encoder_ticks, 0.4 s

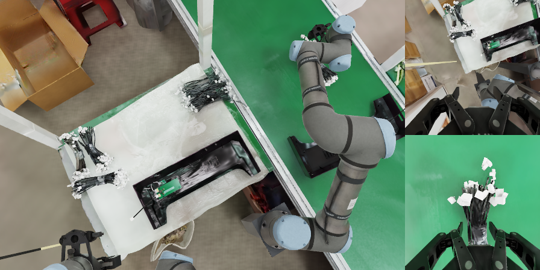R joints -125 -135 -71 -64 90 -35, 538 -810 38, 0 1 -100, 0 -100 -1, 68. L joints -50 -53 -102 -115 90 60, 241 296 419, 0 -1 -100, -34 -94 0, 87. Camera 216 -30 1421, 20 -11 -97, -49 -87 0
624,512,1238,1316,3075,1645,68,1478,1443,892,738,3068,2728,87

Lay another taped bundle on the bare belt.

629,554,1261,1253,3075,1649,68,1478,1443,892,738,3068,2728,88
